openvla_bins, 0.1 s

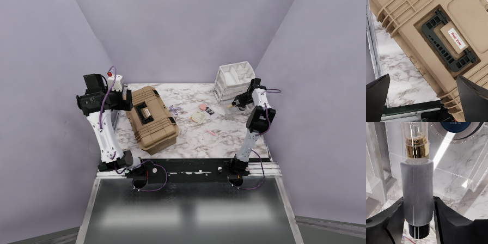R 417 -149 1071, -6 14 99, 36 93 -11, 34. L -310 -94 719, 10 -26 96, 99 14 -7, 86. Camera 953, 1 -49 -87

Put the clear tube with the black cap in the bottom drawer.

128 131 130 127 128 128 63 128 128 128 128 128 128 255
